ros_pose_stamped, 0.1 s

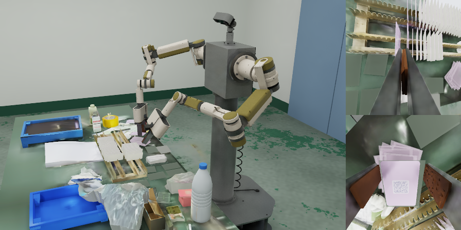R 471 -171 75, 0 8 -100, 57 82 6, 62. L 528 111 144, 51 -23 -83, 3 -96 28, 0. Camera 941 1678 880, -32 -88 -34, -94 34 0
right_pose: {position: {x: 0.4711, y: -0.1706, z: 0.0746}, orientation: {x: -0.300, y: -0.953, z: -0.037, w: 0.014}}
right_gripper: {position: 0.0620}
left_pose: {position: {x: 0.5281, y: 0.1113, z: 0.1439}, orientation: {x: 0.955, y: 0.051, z: 0.261, w: 0.135}}
left_gripper: {position: 0.0000}

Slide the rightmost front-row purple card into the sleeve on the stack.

right_pose: {position: {x: 0.4649, y: -0.1746, z: 0.0586}, orientation: {x: -0.325, y: -0.946, z: -0.002, w: 0.007}}
right_gripper: {position: 0.0506}
left_pose: {position: {x: 0.5334, y: 0.1388, z: 0.1391}, orientation: {x: 0.957, y: 0.036, z: 0.265, w: 0.113}}
